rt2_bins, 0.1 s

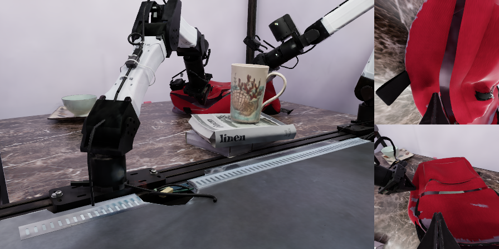R 332 -210 148, 79 33 -52, 39 -92 0, 4. L 405 -67 54, 34 -42 -84, 40 -74 54, 0. Camera -552 563 269, 83 -49 -25, -51 -86 -1

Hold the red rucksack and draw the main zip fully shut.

0 128 128 128 128 128 128 255 128 128 126 129 129 128 255
